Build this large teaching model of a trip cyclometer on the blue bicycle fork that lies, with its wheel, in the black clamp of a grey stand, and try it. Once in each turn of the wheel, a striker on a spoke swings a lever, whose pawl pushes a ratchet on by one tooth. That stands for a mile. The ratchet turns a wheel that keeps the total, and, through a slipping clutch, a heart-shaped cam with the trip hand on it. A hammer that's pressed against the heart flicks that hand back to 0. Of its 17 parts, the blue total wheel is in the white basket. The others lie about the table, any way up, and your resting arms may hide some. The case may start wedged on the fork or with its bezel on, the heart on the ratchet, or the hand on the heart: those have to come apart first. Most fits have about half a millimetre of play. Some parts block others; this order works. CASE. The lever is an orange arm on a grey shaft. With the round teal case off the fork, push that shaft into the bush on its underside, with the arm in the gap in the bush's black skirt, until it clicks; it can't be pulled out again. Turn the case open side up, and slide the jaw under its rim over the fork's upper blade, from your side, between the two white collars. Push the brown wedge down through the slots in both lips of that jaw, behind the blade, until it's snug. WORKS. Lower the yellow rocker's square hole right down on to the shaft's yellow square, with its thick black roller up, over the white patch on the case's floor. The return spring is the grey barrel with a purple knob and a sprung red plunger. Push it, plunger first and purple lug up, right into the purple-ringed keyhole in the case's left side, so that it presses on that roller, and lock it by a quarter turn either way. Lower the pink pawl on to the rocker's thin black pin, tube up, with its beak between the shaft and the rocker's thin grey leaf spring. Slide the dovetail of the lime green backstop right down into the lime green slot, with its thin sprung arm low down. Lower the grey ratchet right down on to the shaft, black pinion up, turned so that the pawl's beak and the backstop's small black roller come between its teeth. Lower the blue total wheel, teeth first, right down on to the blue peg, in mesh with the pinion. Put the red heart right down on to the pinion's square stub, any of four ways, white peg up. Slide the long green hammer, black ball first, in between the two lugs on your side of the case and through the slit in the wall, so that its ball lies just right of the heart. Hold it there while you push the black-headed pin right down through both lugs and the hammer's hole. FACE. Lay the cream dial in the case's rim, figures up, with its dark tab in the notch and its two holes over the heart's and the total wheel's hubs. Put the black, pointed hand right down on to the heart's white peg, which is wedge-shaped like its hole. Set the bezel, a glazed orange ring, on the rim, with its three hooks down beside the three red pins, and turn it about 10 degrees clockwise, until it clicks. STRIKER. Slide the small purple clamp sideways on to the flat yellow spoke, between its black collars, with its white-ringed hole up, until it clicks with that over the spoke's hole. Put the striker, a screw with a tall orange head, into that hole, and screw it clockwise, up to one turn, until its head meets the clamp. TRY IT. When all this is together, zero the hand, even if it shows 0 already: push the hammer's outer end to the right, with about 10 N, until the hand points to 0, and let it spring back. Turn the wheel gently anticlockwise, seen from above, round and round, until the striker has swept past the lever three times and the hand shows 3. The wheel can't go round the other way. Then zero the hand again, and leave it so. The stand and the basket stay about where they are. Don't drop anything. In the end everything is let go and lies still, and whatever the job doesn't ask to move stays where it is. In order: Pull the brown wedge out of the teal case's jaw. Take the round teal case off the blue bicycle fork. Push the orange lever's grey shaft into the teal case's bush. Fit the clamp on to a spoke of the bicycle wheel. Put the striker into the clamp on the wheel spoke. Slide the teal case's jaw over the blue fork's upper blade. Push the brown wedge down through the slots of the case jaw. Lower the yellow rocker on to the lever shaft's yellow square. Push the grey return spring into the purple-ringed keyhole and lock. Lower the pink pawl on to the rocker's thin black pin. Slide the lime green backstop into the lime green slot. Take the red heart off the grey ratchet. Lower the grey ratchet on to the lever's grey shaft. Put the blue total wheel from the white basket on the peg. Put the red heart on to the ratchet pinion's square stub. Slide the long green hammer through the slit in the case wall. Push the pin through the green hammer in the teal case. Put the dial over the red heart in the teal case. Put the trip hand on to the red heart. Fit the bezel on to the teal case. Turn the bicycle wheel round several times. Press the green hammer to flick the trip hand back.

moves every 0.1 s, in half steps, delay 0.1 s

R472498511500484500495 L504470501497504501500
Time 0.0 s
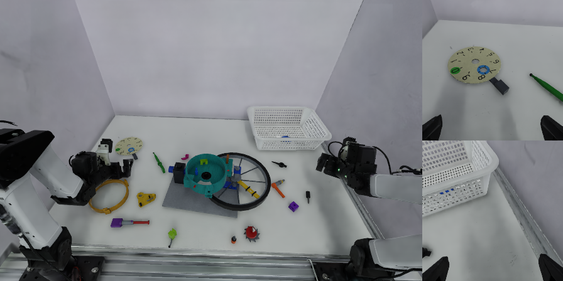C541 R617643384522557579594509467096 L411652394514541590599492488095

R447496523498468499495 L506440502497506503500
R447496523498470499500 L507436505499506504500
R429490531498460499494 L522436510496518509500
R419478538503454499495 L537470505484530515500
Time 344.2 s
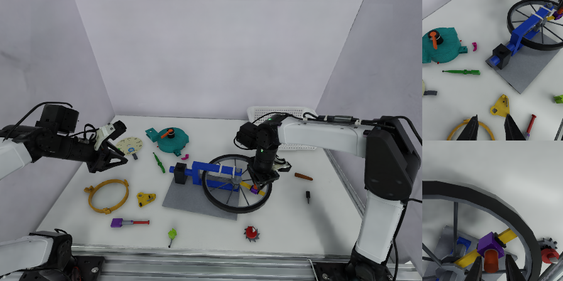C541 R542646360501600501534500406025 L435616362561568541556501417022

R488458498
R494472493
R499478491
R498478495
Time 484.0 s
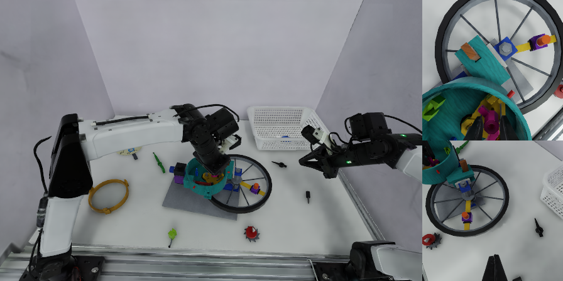C541 R571617359439567542557500582000 L509627360528593523564499423013

L499520497
L499520497
L498522499
L498526499
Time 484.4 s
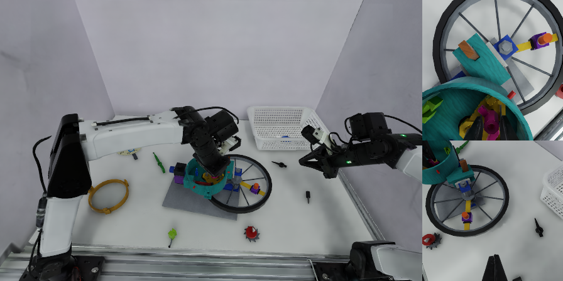C541 R571617359439567542557500582000 L509629360528593523564499423013

L499530502
L499526502
L499520502
L499514502
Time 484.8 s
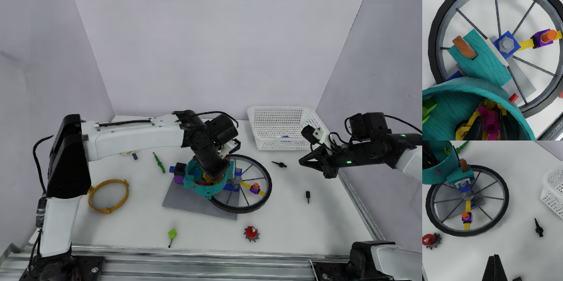C541 R571617359439567542557500582000 L509631360528593522564499423013

L499512502
L499512502
L499512502
L499512502
L499510502
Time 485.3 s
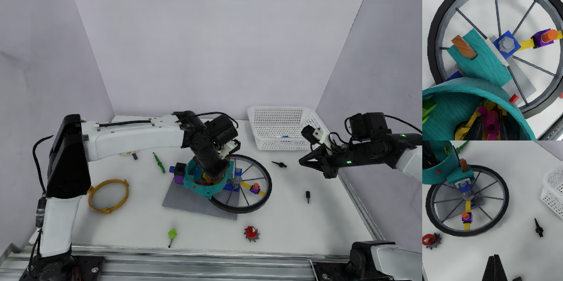C541 R571617359439567542557500582000 L509632360528593523564499423013

L499510502
L499510502
L500510500
L499510502
L499510502
L499508502
L500508500
L500508500
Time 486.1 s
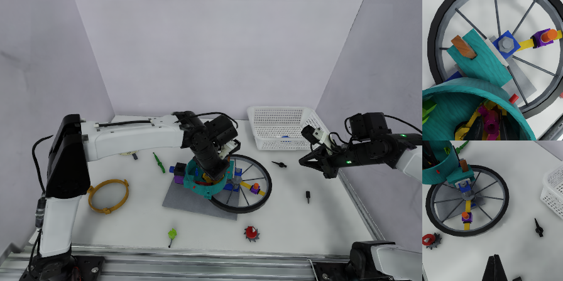C541 R571617359439567542557500582000 L509632360528593523563500423013

L500508500
L500508500
L500508500
L500508500
L500508500
L500504500500500500514
L500498500500500500510
L495482496500500500509
L488464487
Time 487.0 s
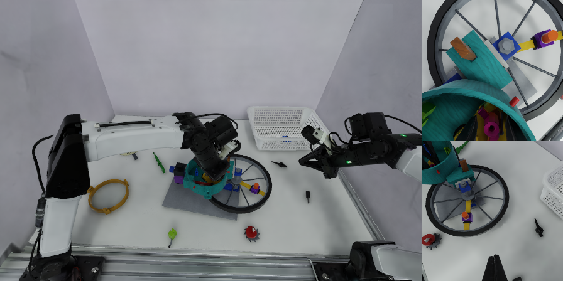C541 R571617359439567542557500582000 L509632360529593523563500422023

L479440481
L471414476
L472416477
L478422479
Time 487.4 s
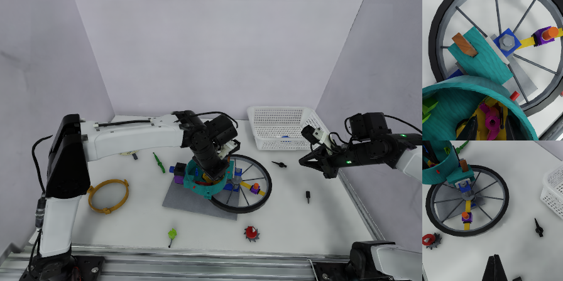C541 R571617359439567542557500582000 L508630360527594522563500422023

L481438482
L485448484
L489448485
L490448486
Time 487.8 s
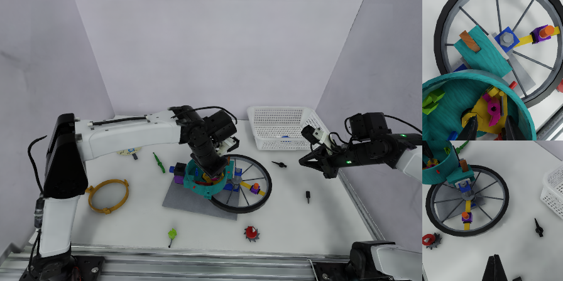C541 R571617359439567542557500582000 L506628359526594522563500422023

L492452488
L493464489
L496484494
L499504497
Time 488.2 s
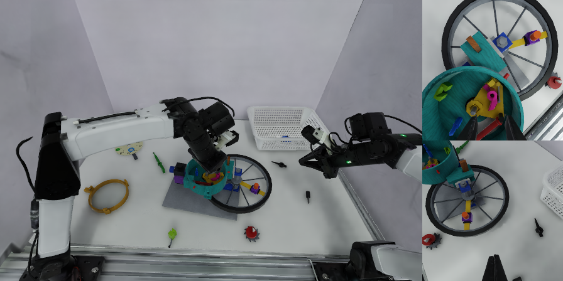C541 R571617359439567542557500582000 L506620357530593523562500422023

L500514500
L501514503
L503514503
L503514503
